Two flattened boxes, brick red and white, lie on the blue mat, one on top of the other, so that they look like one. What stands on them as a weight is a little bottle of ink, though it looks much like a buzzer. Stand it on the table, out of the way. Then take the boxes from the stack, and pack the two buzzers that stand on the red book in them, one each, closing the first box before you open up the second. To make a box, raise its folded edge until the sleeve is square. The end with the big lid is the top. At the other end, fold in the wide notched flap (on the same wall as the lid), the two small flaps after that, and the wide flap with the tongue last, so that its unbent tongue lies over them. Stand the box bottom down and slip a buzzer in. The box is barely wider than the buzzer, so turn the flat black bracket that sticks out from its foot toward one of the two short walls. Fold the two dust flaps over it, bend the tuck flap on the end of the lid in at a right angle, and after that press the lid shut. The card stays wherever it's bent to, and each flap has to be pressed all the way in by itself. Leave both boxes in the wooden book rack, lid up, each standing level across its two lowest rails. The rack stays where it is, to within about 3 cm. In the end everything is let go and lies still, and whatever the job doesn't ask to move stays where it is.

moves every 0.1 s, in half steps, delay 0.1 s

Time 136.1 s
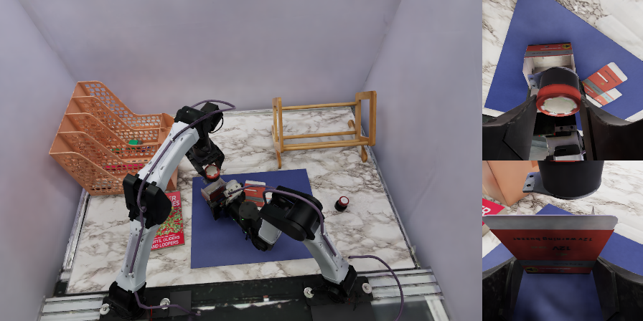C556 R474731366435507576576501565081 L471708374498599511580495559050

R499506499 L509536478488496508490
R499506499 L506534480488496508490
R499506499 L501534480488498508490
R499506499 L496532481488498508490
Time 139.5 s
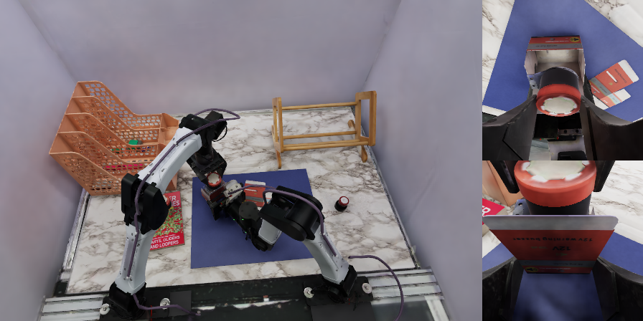C556 R474731366436507576576501565081 L472713369496600508579499561050

R499506499 L500534500497500503490
R499506499 L500532500
R499506499 L500526500
R499506499 L501518501
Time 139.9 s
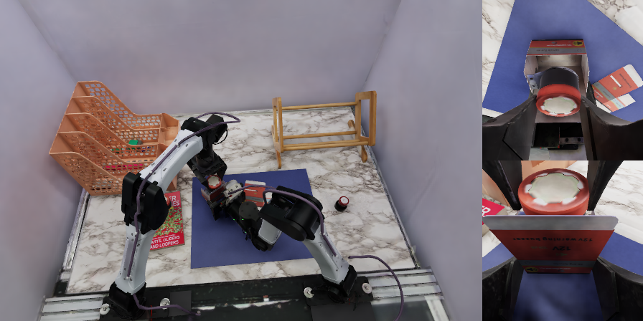C556 R474731366436507576576501565081 L471716368495600507580500561050

R499506499 L501516501
R499506499 L500516500
R499506499 L500512500
R499506499 L500508500
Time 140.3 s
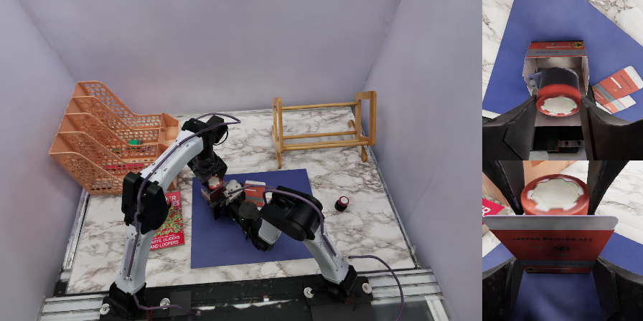C556 R474731366436507576576501565081 L472717368495600507580500561050

R499506499 L500506500
R499506499 L500506500
R499506499 L500506500
R499506499 L500504500
